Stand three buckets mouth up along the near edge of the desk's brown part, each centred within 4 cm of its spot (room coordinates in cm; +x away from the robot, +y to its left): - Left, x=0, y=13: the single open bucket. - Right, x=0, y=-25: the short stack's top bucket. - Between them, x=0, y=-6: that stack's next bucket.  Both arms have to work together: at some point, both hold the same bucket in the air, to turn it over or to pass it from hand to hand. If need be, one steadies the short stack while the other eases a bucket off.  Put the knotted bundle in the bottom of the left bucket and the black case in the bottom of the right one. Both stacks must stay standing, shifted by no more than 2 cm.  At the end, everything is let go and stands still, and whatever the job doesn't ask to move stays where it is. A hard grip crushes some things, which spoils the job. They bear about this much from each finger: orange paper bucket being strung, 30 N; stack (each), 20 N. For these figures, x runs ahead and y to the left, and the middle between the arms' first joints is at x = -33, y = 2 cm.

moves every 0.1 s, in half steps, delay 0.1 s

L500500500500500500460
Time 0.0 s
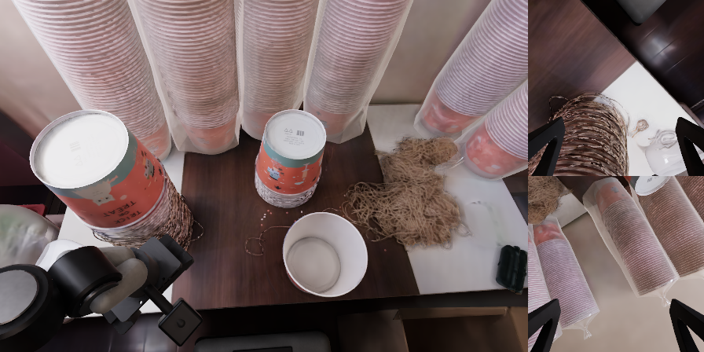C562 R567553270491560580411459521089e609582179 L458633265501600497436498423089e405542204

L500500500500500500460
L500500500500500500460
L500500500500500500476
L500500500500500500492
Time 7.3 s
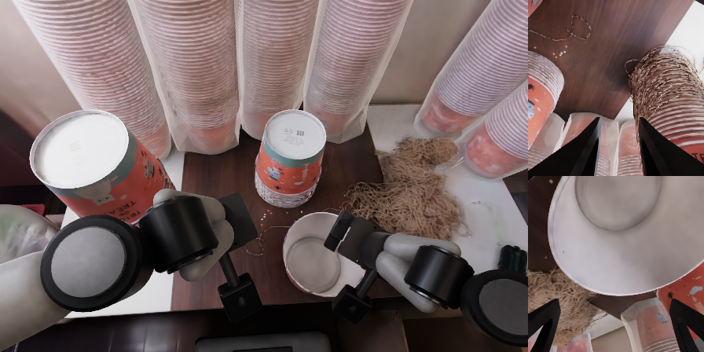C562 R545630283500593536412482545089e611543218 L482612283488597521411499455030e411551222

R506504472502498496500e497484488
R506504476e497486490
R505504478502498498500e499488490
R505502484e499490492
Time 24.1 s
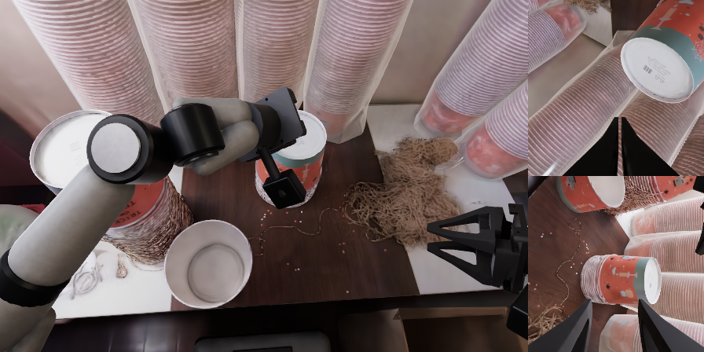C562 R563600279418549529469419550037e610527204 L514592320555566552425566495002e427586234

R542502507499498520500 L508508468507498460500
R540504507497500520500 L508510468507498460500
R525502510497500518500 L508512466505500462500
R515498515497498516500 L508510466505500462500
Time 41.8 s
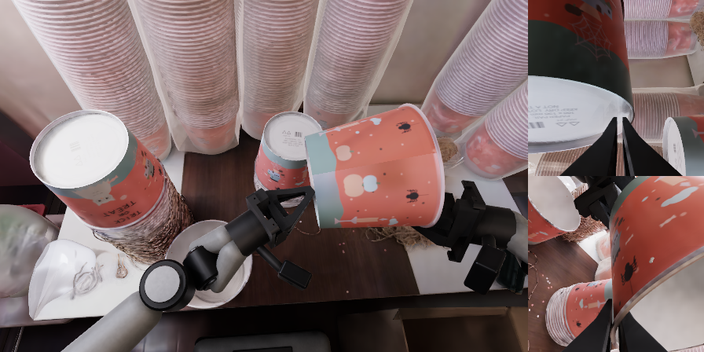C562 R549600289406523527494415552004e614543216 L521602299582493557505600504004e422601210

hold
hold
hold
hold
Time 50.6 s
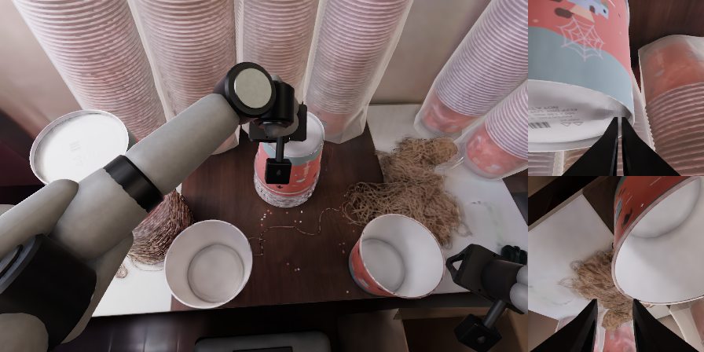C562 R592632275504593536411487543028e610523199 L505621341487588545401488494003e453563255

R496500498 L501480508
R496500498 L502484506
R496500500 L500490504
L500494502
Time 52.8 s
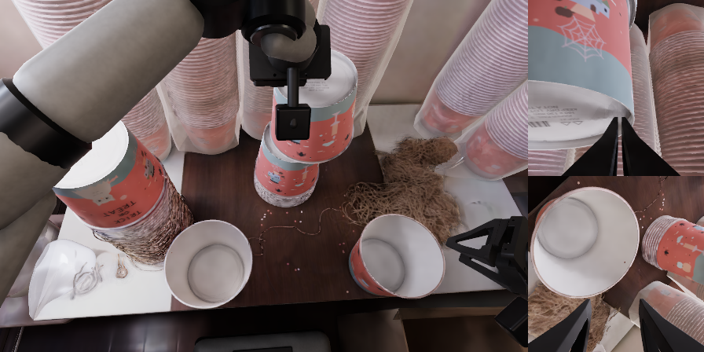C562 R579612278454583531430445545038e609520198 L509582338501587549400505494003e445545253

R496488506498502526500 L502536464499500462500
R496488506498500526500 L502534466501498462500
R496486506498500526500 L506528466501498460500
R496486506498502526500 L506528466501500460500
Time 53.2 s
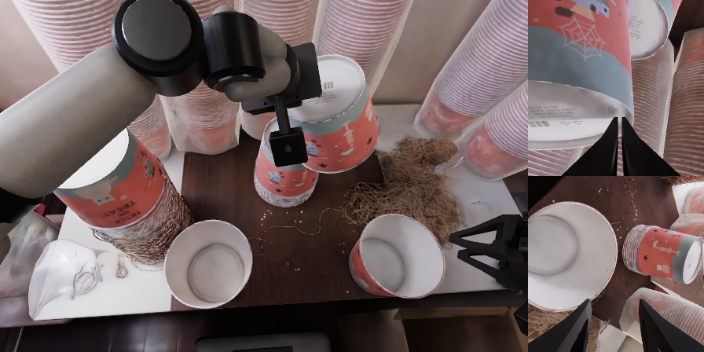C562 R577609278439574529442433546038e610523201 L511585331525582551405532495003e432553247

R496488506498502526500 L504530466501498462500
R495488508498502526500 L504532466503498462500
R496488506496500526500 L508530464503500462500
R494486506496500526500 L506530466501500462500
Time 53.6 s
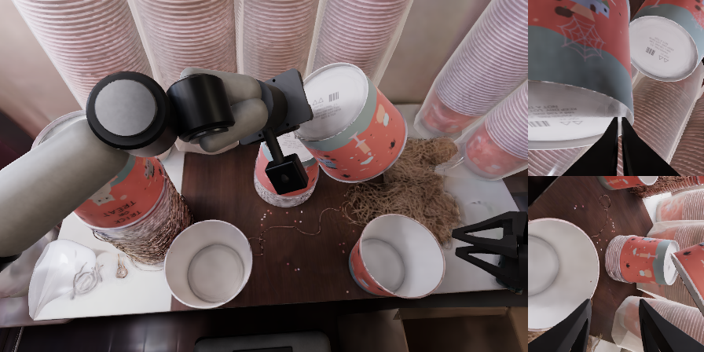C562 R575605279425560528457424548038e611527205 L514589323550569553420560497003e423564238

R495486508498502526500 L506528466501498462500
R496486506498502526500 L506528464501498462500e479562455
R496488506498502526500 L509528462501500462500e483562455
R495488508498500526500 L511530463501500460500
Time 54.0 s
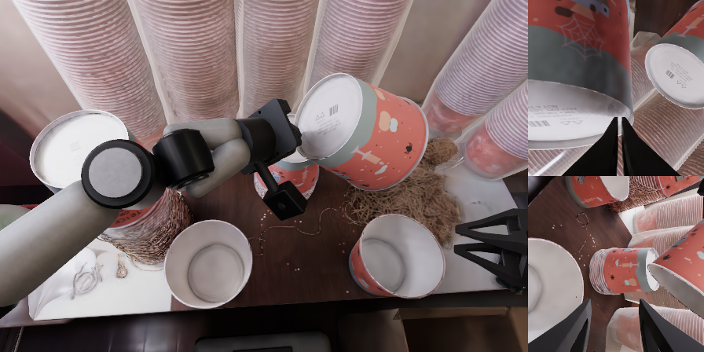C562 R573603279416547527471418550038e612530208 L515591317564554554437578498003e418572231

R495488514499500522500 L508530464501500462500
R495488520499502518500 L508526464503500462500
R492490526499502514500 L508524464503498462500
R494492530499502510500 L511524463501498460500
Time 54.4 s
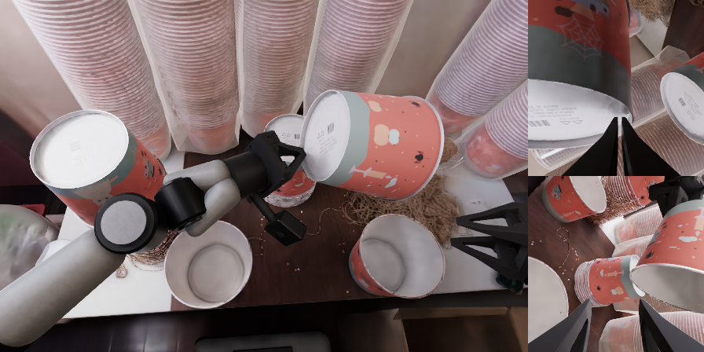C562 R572600282410533527484416551038e613535211 L518595311577533555460592501003e417583223

R494494528499500508500 L511524463501500462500
R494496524500500506500 L510524467500500466500
R497500518498500504500 L508516476500500476500
R497498514498500502500 L507514480499500480500
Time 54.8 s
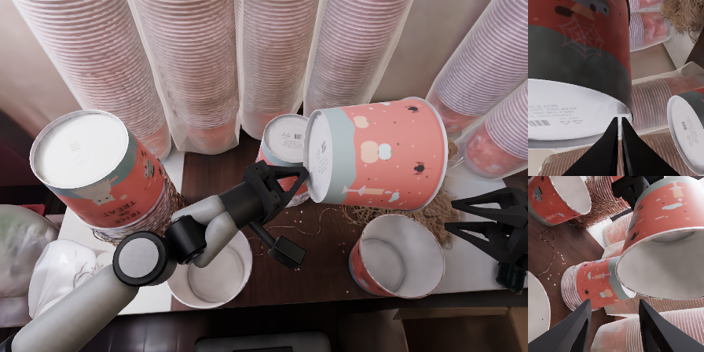C562 R570598287408527527490415552038e613539214 L519598304582513556483599502003e418591216

R499498514500500502500 L509510481501500480500
R499498512 L509512481499500482500e507514490
R501500512500500502500 L507516484499500486500e507510492
R501500510 L505510490501500488500
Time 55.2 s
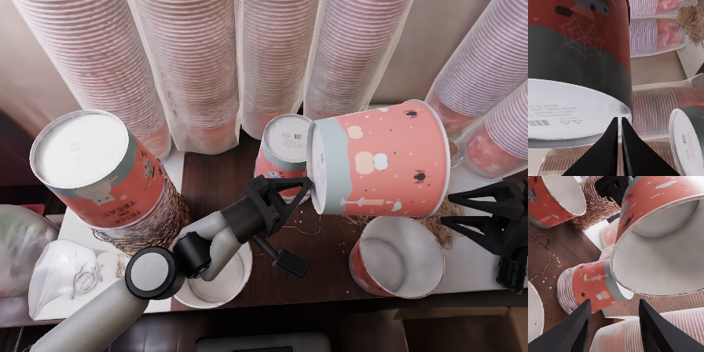C562 R569597289407525527492415552038e613541215 L520599301583502556495600503003e419594213

R501500508 L502506494499500492500
R500500506 L505506490499500490500
R502500506500500500500 L505506488501500488500
R501498508 L507510486499500488500
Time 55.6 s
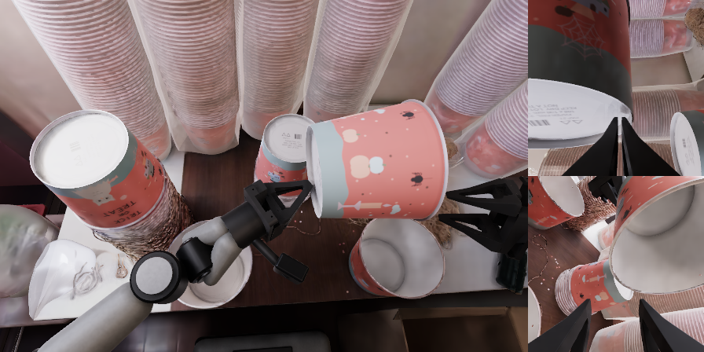C562 R569597290407524527493415553038e613542216 L520600300583497556501600505003e420596213

R504500506 L505510490499500492500
R504500504e506508496 L505504492e511518489
R504500504e506508496 L504504494e509516491
R502510494 L504504496
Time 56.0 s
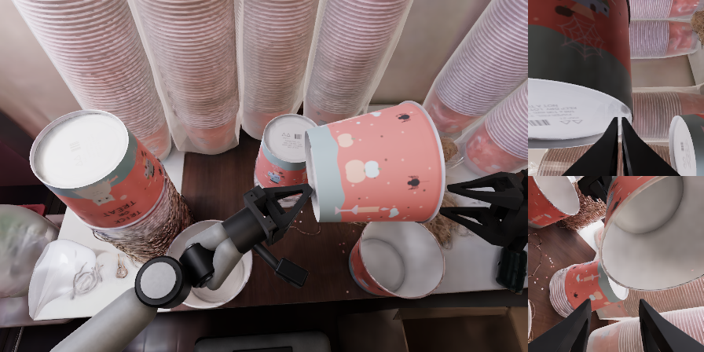C562 R569595292406523527494414551038e614543217 L520601299582493556505600505003e421598211

R505516492 L506502494
R502506498 L506502494
L504502496
L502500496
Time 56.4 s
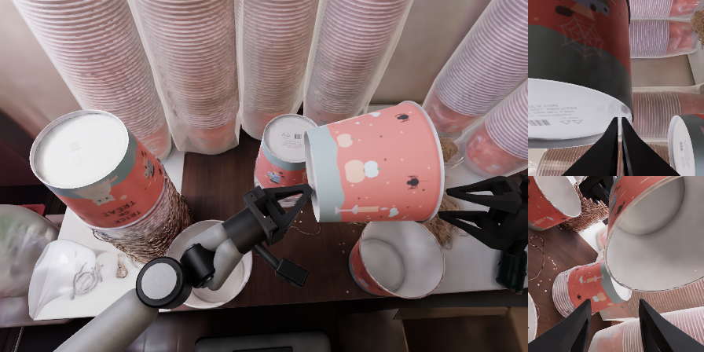C562 R569596291406523527494415553038e614543216 L520601299582493556505600504003e421599211

hold
hold
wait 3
R482504499500500502500
R466508496
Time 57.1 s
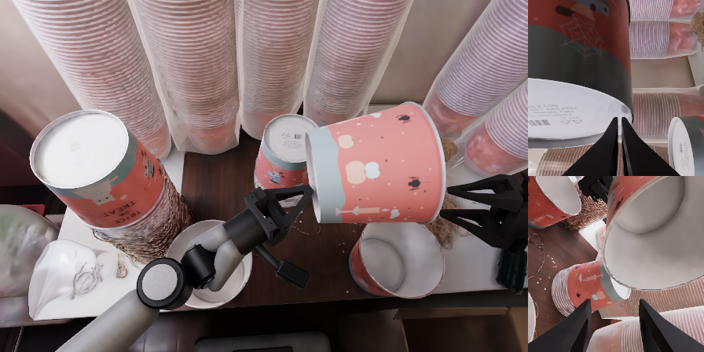C562 R569596292407524527494415552038e614543216 L521601299582493556506600504003e421599210

R447510490500500502494
R447510490500500502494
R454506491
R464502498
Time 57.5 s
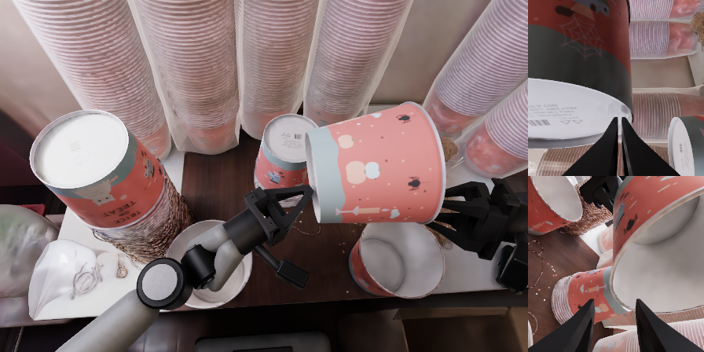C562 R559599290407524527494415552033e614543215 L521601299582493556506600504003e421599210

R468502496
R472500496
R476500496
R480500497
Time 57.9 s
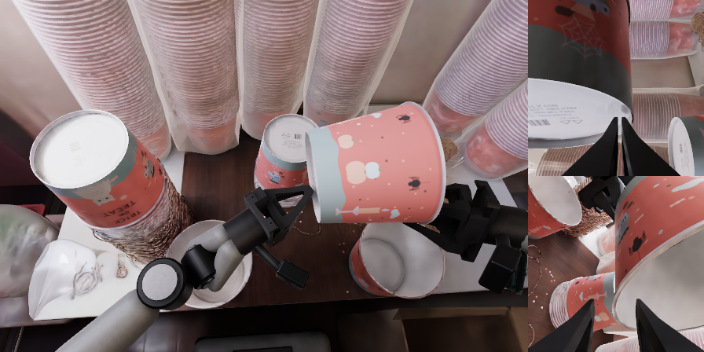C562 R554600290407524527494415552033e614543215 L521601299582493556506600504003e421599210

R488500497
R488498499
R484498499
R480500497
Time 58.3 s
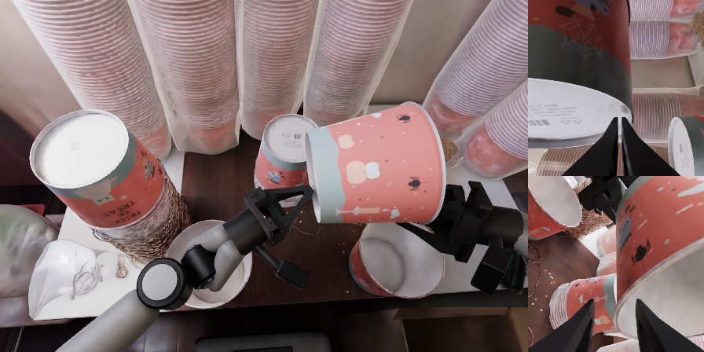C562 R552600290407524528493415552033e614543215 L521601299582493556506600504003e421599210

R482500497
R490500497500500502473
R494498498500500502473
R496498500502500502487
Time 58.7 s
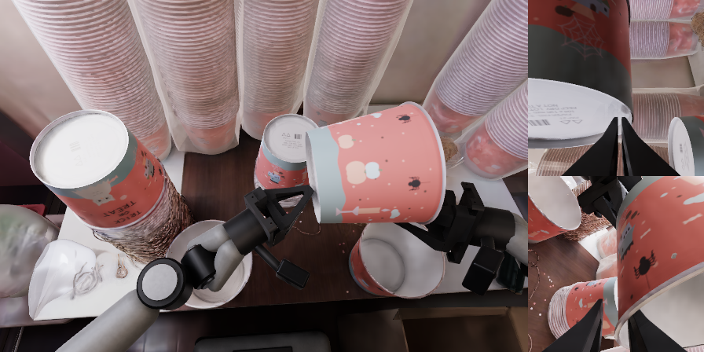C562 R550600289407524528494415552013e614543215 L521601299582493556506600504003e421599210

R496498500
hold
R496498498
hold
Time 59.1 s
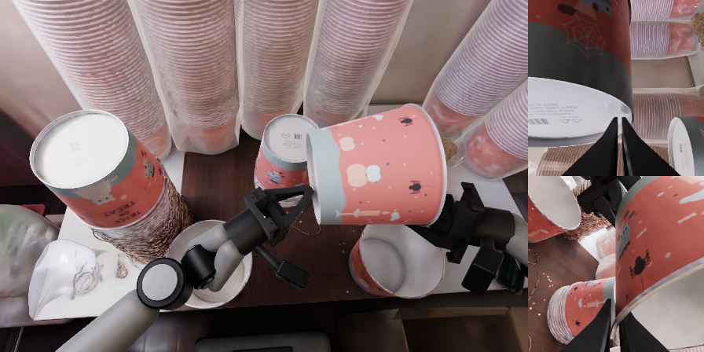C562 R550600289407523528494415552006e614543215 L521601299582493556506600504003e421599210

hold
hold
hold
L500500500500500500527
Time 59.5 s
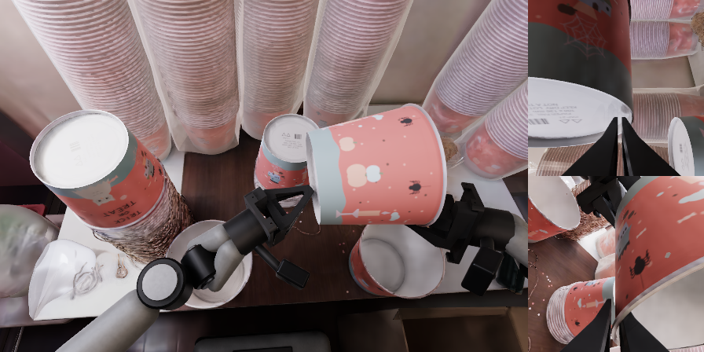C562 R550600289407523528494415552006e614543215 L521601299582493556506600504003e421599210

L500500500500500500527
L502500500500502500516
L502496500
hold
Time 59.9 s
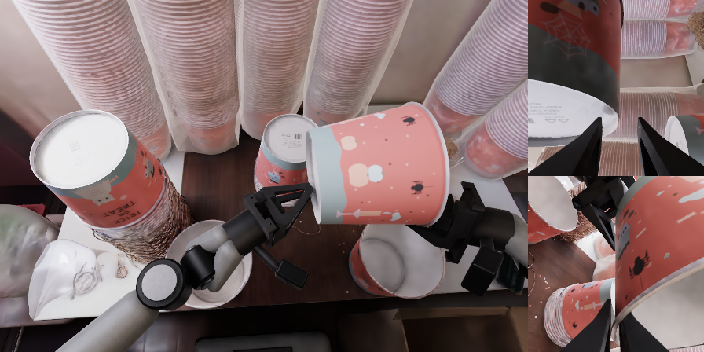C562 R549600289407522528495414551006e614543215 L520602299582494556505600503028e421599210

L502496500
L502496500
R512500501 L488498497
R520498501498498496500 L472500496
R520500499501500488500 L446508496
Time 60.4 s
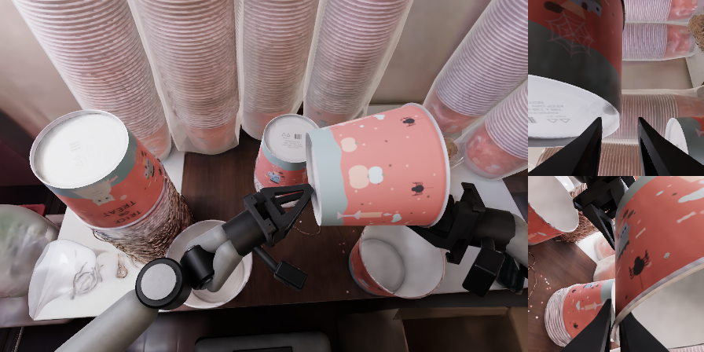C562 R550601288406524526493415552005e614542215 L519600298583492555507600504029e420598209

R518498499503502482507 L426522497e468478468
R516494499503502484500 L430526495498496506500e474486466
R505500492503500478500 L437528486495500512500
R493506487504500468500 L431524479497504518500
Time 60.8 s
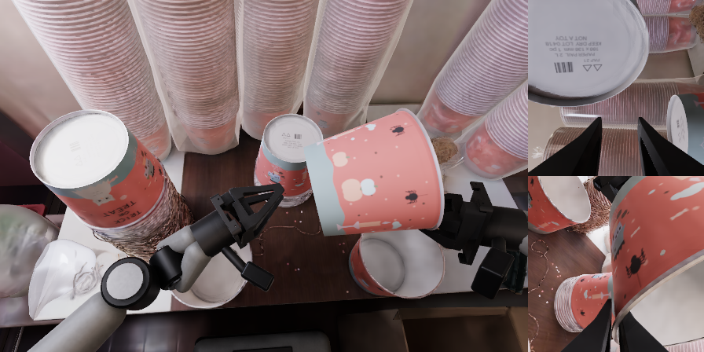C562 R552601288410533527484416551005e614539213 L508602297583493555505600505029e415594206

R493496491503500478500 L445520490499502516500
R496496494504502476500 L455514487499504522500e471460482
R497508490504504466500 L453510477498508530500e465442482
R489502485506500464500 L444516472499508540500
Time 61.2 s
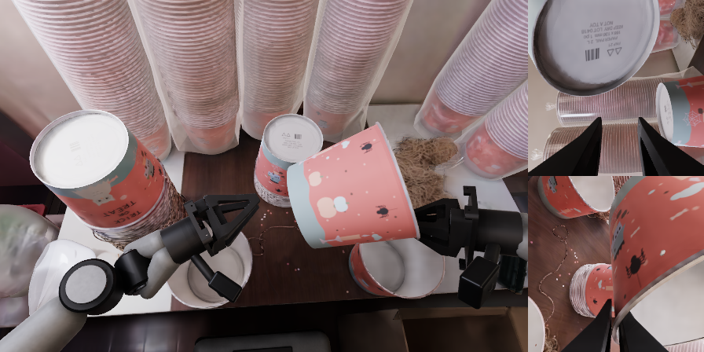C562 R550603285418550527468420550005e613532209 L498603294586502551494600505029e409585202

R493500489507500462500 L446520470497508542500
R493502485505500462500 L446514472499510542500
R491502485504500464500 L444510474499510542500
R493502487506502464500 L441512476499508540515
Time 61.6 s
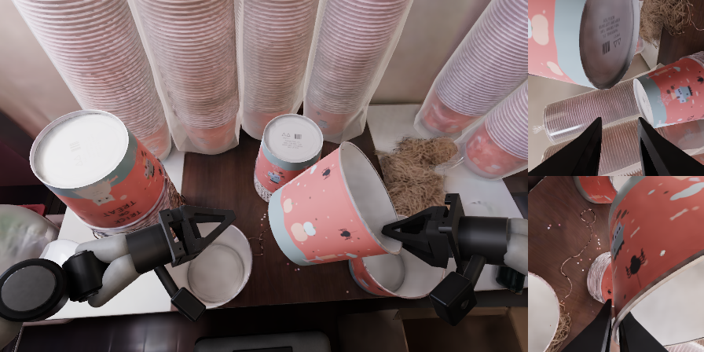C562 R548605282434570528446430548005e611526204 L489605287586526545469595506029e402565201

R491504485507502462500 L444512474501510540515
R491502485505500462500 L442516474501510540508
R489502487504500464500 L444518474501510540500
R491504487504500464500 L441522476501510540500
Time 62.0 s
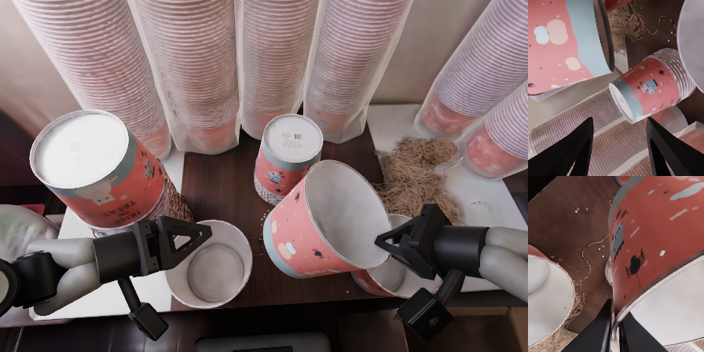C562 R546607279456584531429446546005e610522201 L479607281580547538446584509042e402544201

R489504483504500464500 L444524474501510540500
R485498489508500464500 L444526472501510540500
R478490495510498465500 L444526472501510540500e513460481
R480492497508496464500 L440524474499510540500e509470479
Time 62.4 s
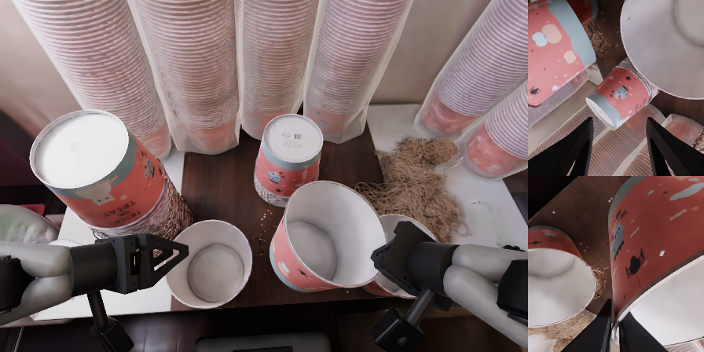C562 R545610274481593532418468547005e609524200 L469612275568566532427567515042e405531200

R480498497508496466500 L443514486503510538500
R482526497508498476500 L441512488507510541500
R484550497505498484500 L439522476501510540500
R492568497501498492500 L447518478502508534500e509482483
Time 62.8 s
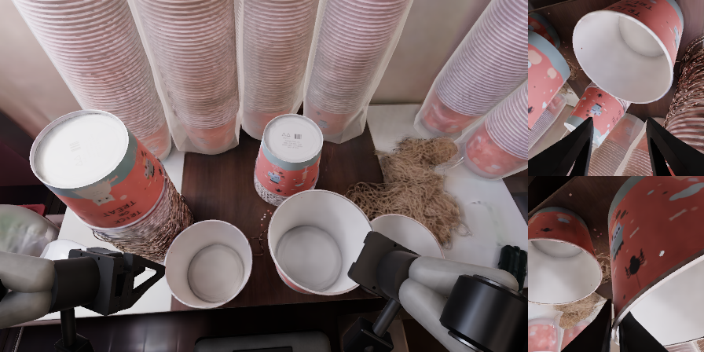C562 R542613273501593536412484544005e608527207 L459616269551581528414546522042e407525197

R498574498e487518551 L453516483502506530500e505492480
R502574502e483516549 L462508493504506526500
R495534512 L472502502505502518500
R491532513 L471508490501502518500
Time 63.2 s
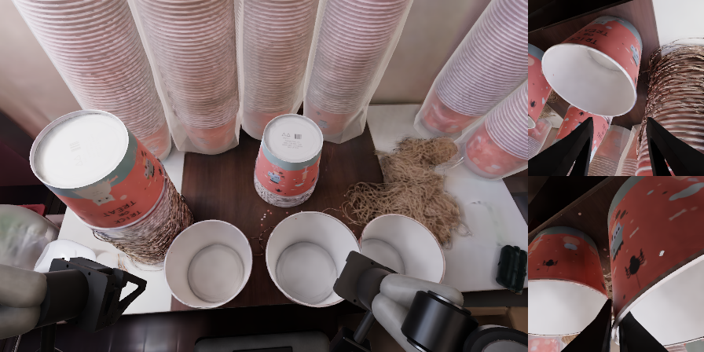C562 R542629270504594534411488544005e606532217 L452619266537589526408530527042e408523194

R498550506 L463512488501504522500
R500558502 L463512488501504522500e503500486
R496544498e488518531 L470506492503504518500
R498532504e488510525 L474502500505504516500
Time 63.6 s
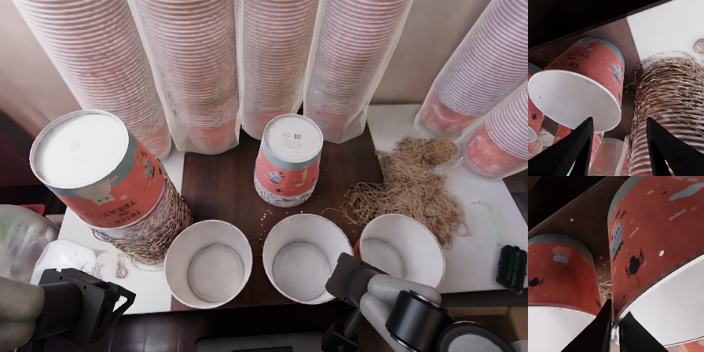C562 R542637272504594535411487543005e605537223 L448622261526594523407519530042e409521193

R497524508 L468504498505504518500
R495520508 L474508492501504516500
R498518504 L478504499501502514500
R500514504 L482502501503502510500
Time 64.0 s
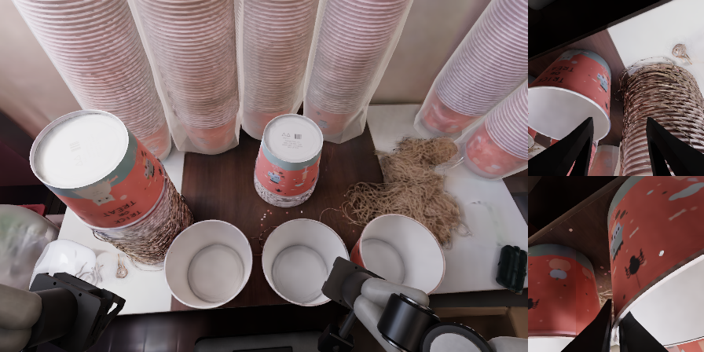C562 R542643271504594535411487543005e603539227 L443623260517596523406509533042e409521191

R500512506 L484502499503502508500
R500508506 L490500501502500506500
R500506504 L488500503502500506500e499512490
R500506502 L486502501504500506500e499512488
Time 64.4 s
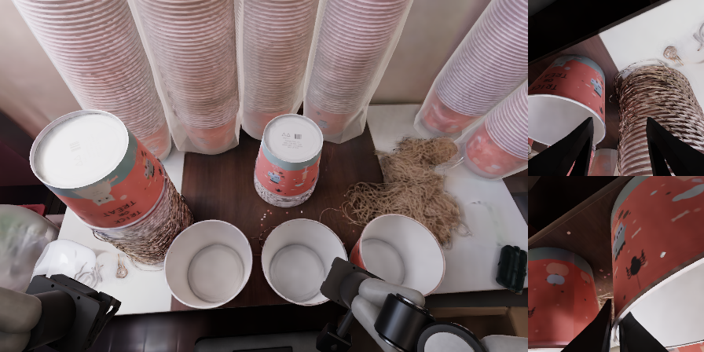C562 R541644272503594535411487543005e603541228 L442624259514596522406506535042e409522191

R500508502 L481496511505500510500
R502510504 L481492513505502510500
R502508504500502502524 L488500503502500506500
R502504502500502502524e494496506 L490500505
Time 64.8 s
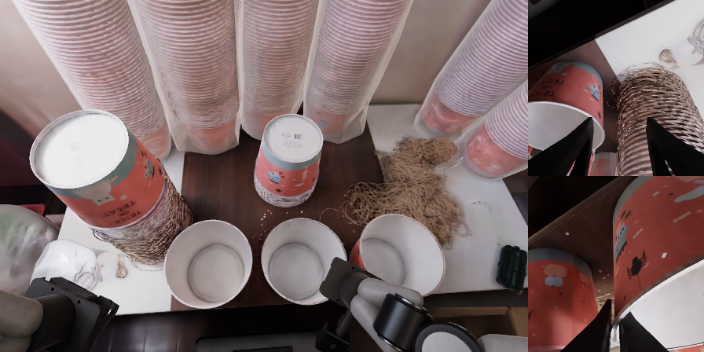C562 R541646272503594535411487544014e603541229 L440624258510597523407502536042e409523189

R502502502500500502515e494494504 L490500505
R502498506 L492500505
R502498506 L492500503
L492500503
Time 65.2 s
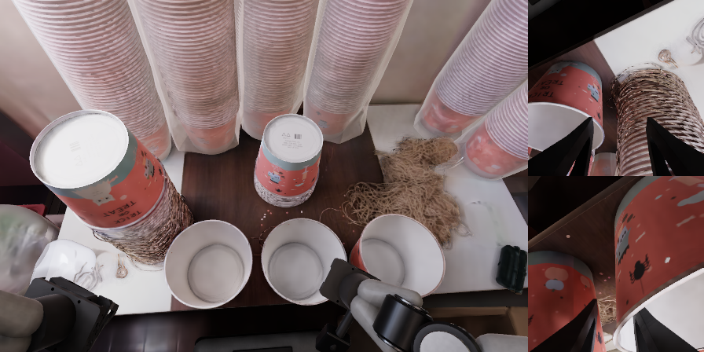C562 R541646272503594535411486543028e602541229 L440624258510597523407501536042e409523189

L492498503
L494498504
L496500502
hold
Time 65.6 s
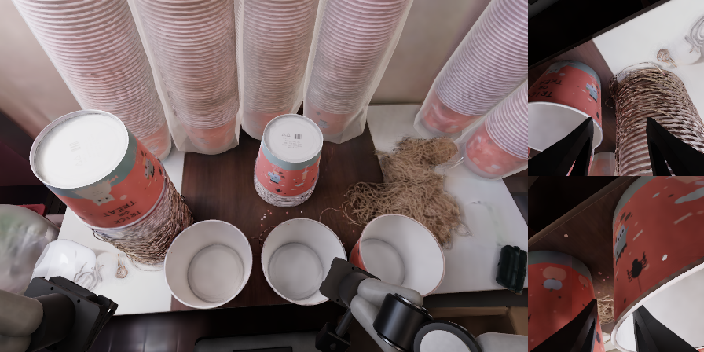C562 R541646272502593535411486543028e602541229 L440624259510597523407501536042e409523189

hold
hold
hold
hold
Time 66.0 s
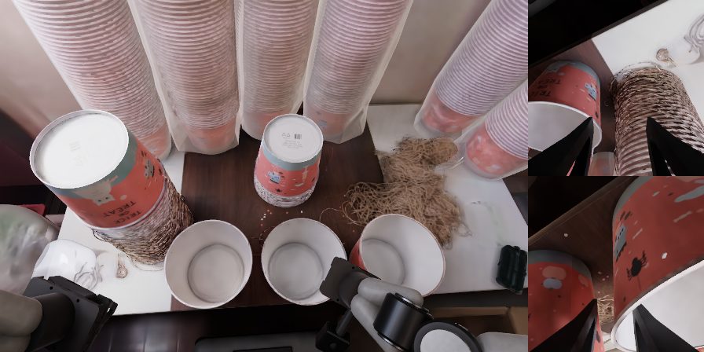C562 R541646272502593536411486543028e602540229 L440624259510597524407501536042e409523189

hold
R500486500 L500502500
R502470500 L498504502
R514448499500502500508 L494510504
R522434497500502498508 L494514504
R522452501 L498512500
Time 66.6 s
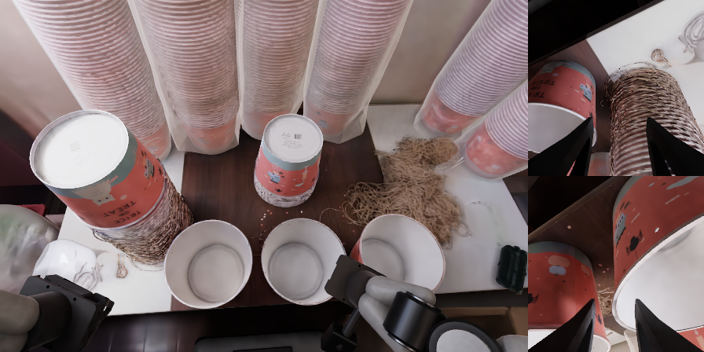C562 R543639272502594535411486543033e604536225 L438625259508597524406499535042e409523189

R540472505500502498510 L502512502
R558482502498502498509 L500514502
R559480510500504498505 L500514502
R563490512500504496510 L502514502e498518500
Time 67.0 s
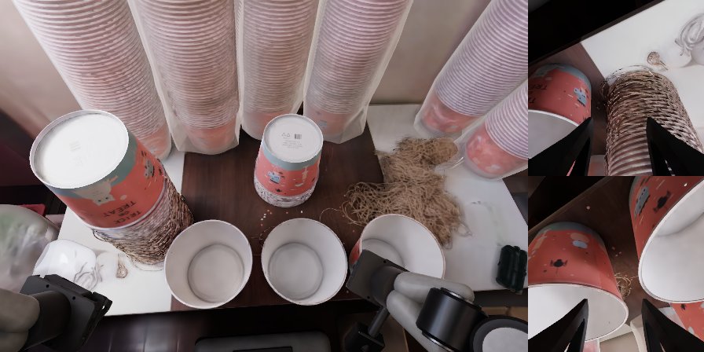C562 R551633272503594535411487544043e606529215 L436627260508597524406499535042e408525190

R567494512500502496510 L500514502498500498500e498520500
R577496513498504496506 L501506510
R547496511 L505494518
R545498511500502498510 L506504504
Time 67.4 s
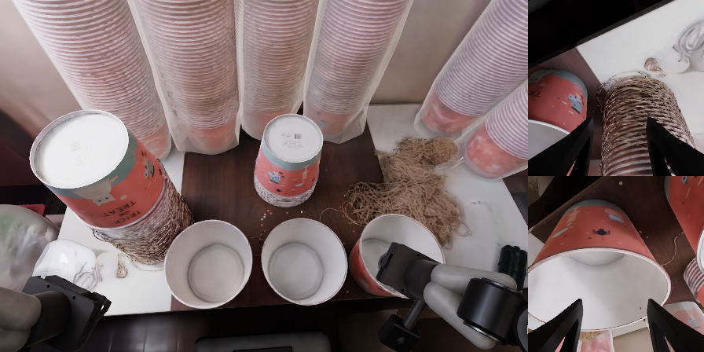C562 R565632274507594533412490546052e607526208 L435630260508597523406499534042e408527191

R555500510500500498510 L502510502
R579498515500504496506 L498512502
R547496509 L504510500
R544496509500502498510 L504510500500500498500
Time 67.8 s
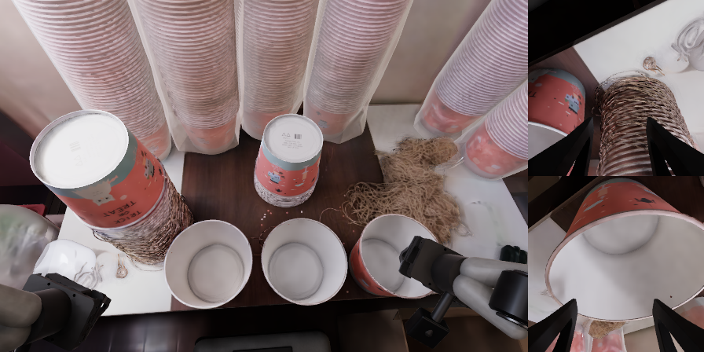C562 R576633276508594532412492547061e607525205 L434631261507597524406499534042e407528191

R557498510500500498510 L502512502
R577498515500502496505 L498516502
R548498507 L502512500
R542498507500502496510 L504510500498500498500
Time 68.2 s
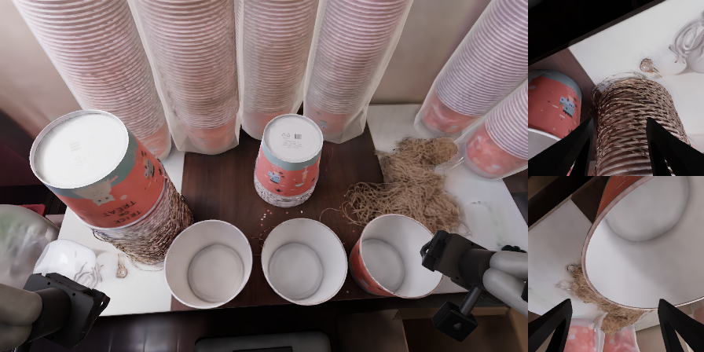C562 R587632278510594532412493548069e607524203 L433633261507597524406498533042e407529192

R555500510498500496510 L502512502
R577498515498502496506 L500514502
R548500507 L504510500
R544508501498500498500 L504510502
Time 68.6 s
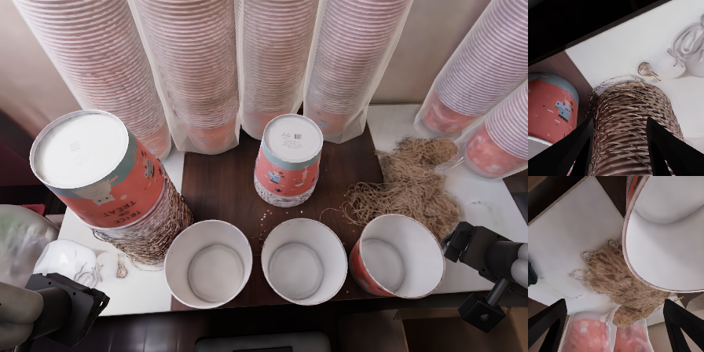C562 R598631280512594531413495549078e607524203 L432635262507597524406499533042e407530193

R556512504498500498500 L502512504
R576510507500502494500 L500514502498500498500
R566520502 L502514502
R562532498498500498500 L502514502
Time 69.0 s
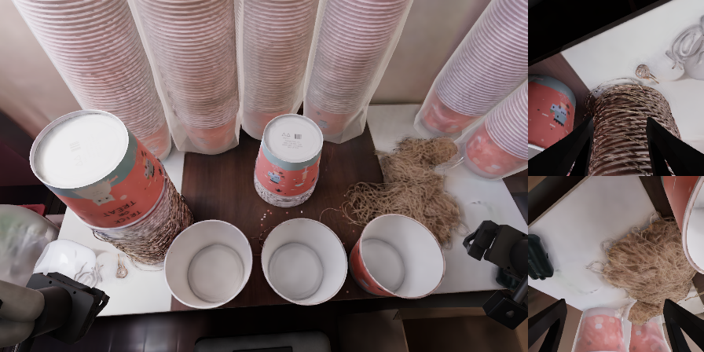C562 R610633281513594531414496550078e608525205 L430637262507597523405499533042e406532194

R560538496 L502514502
R558538496 L500516504
R558542496498498498500 L500518506498500498500
R559544494 L500520506
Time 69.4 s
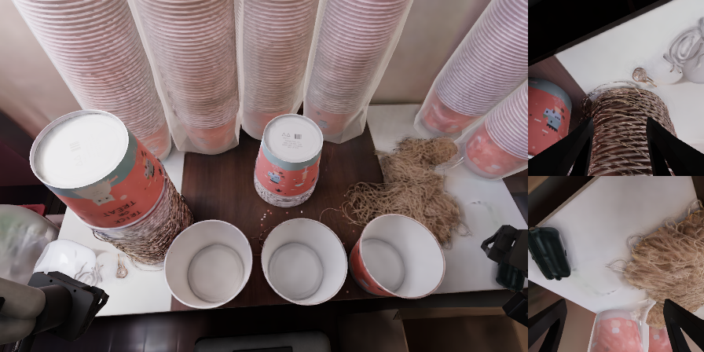C562 R623639281514594530414497551078e608529209 L429639263507597523405499532042e406533195

R532530494 L504512502e505504510
R532528496 L499522510498500498500e505512518
R546534499498500498500 L496524534502500500500
R563542494 L497526548
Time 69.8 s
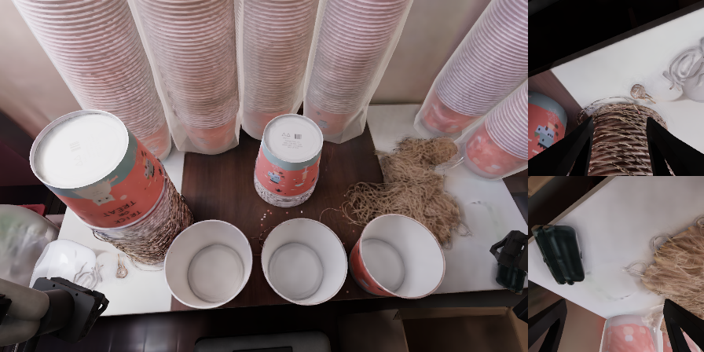C562 R635646281515594530414498551078e608534214 L426645265506597522405499530042e406537198

R533532490 L503524516500500498500
R522528495 L501532512
R526526500 L499536520496498498500
R534526496 L499536522
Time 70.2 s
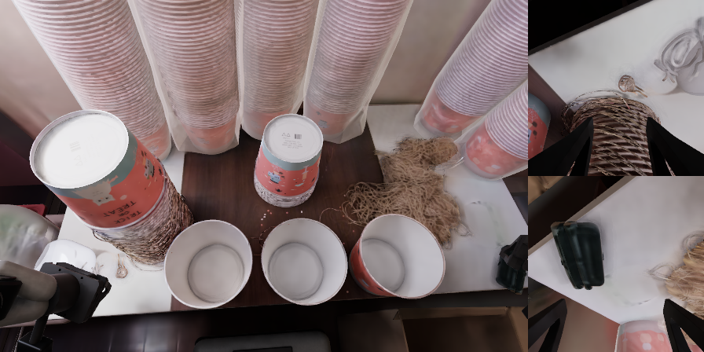C562 R641650281516594530414498551078e609538218 L424649269505597523404498529042e405541202

R525526492 L505530514
R518520495 L505526508
R512516499 L503520508498500498500
R510514497 L506516506
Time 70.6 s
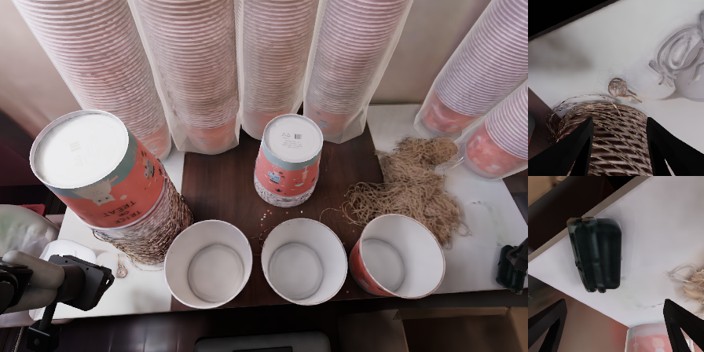C562 R647654280516594529414498551078e608542221 L423655272505597522404499529042e405546206

R508512497 L506514506
R506510498 L506514504
R506510498 L506512504498500498500
R506510498 L506510502
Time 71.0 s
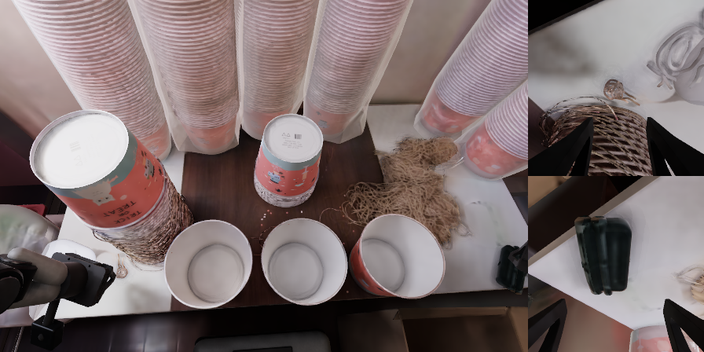C562 R649655280516594529414499551078e608544223 L422657274505597522404499528042e405548207

R506510498 L506510502
R506508498 L508510503
R502508498 L508508501
R498506498 L508504499
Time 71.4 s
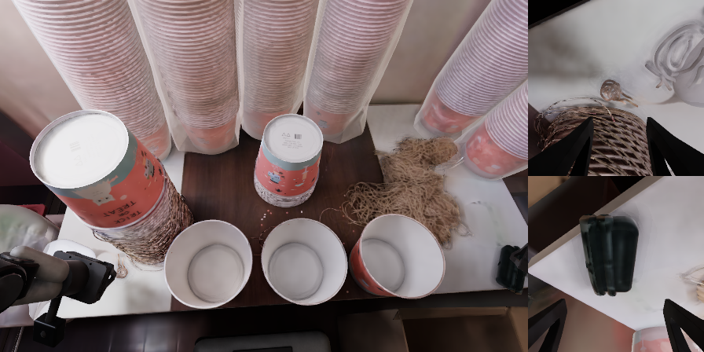C562 R651656280516594529414499551078e608546224 L421658275505597522404499528042e406549208

R496504498 L508504497
L506504498
L506504498
L506502498
L504500498
